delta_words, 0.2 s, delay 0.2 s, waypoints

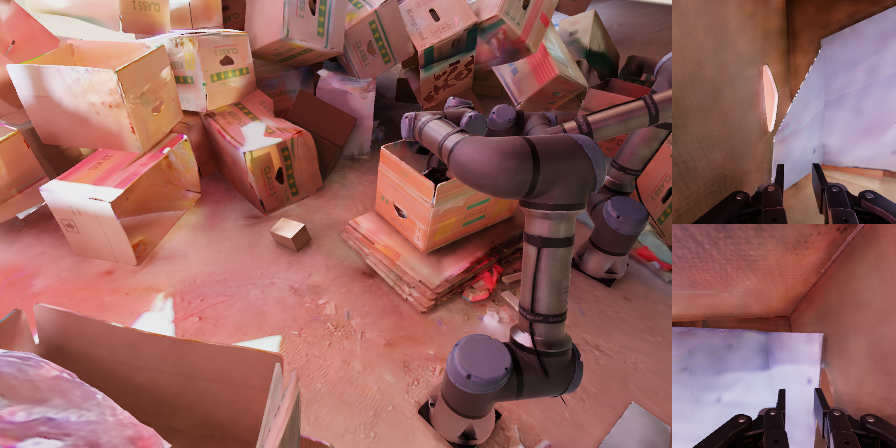R 534 761 1281, 12 89 45, 89 -29 34, 29. L 291 742 1062, -23 93 -27, 84 33 42, 28. Camera 940, 0 62 79, 100 0 0

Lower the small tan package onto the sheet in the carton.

R left 2 up 65 near 1 cw 1 close 1 L right 3 up 62 away 1 tipaway 0
